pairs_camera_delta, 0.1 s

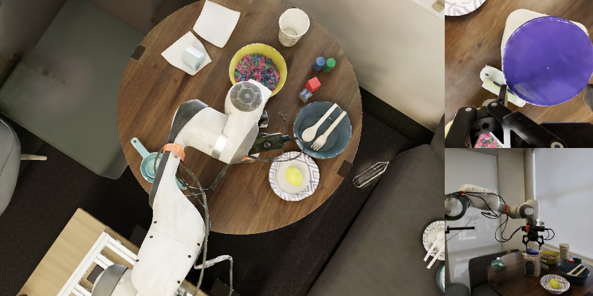R 47 -53 1348, -1 16 99, -97 22 -4, 88. Camera 1481, 0 -14 -99

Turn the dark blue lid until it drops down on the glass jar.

position x=+0 y=+0 z=+0 rotation rx=+0.2 ry=+0.1 rz=+0.0 grip=+1
